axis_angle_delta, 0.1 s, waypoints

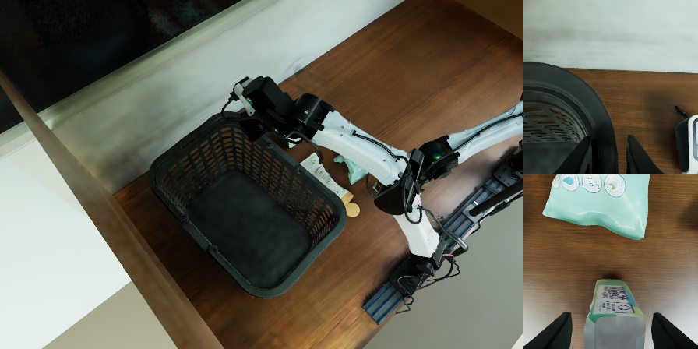R 230 146 51, 33 -1 -94, 2 -100 2, 48. L 558 418 284, 73 3 -68, 6 -100 2, 23. Camera 121 720 1011, 35 -28 -89, -64 -77 -1

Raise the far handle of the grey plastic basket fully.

right position: -1.0 -0.3 3.4; rotation: 0.46 0.71 0.53 0.4; gripper: 4.9
left position: -0.6 -0.5 0.2; rotation: 0.41 -0.87 -0.29 2.3; gripper: 2.2
